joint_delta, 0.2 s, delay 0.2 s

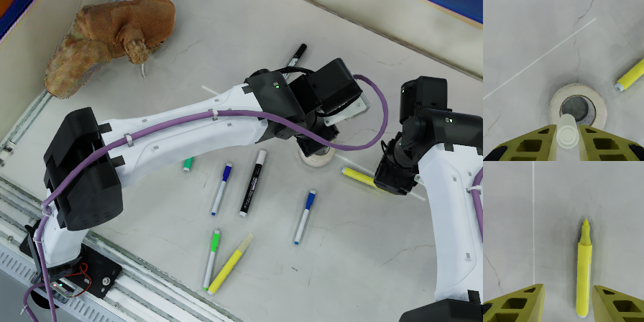R joints 21 131 117 -72 10 108, 444 -168 73, 12 -13 -98, -99 -6 -11, 34. L joints -35 124 107 -43 1 1, 440 -9 109, 39 -30 -87, -58 -81 2, 13. Camera 148 2 758, 24 13 -96, 48 -88 0

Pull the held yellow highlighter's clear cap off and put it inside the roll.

R499485504500496494499 L500514503504500508487
